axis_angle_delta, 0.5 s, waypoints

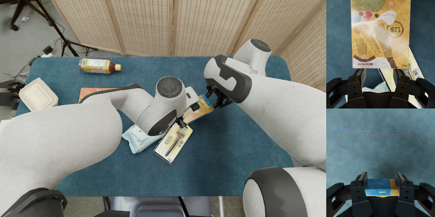R 601 -217 93, -13 21 -97, -86 -52 0, 47. L 512 -61 89, 8 -12 -99, -86 -52 -1, 47. Camera 246 -19 852, 37 2 -93, 6 -100 0

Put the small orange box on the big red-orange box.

right position: -0.2 7.1 0.3; rotation: 0.12 0.07 -0.99 6.5; gripper: 4.7
left position: 1.9 6.7 0.8; rotation: -0.18 -0.06 -0.98 6.6; gripper: 4.7
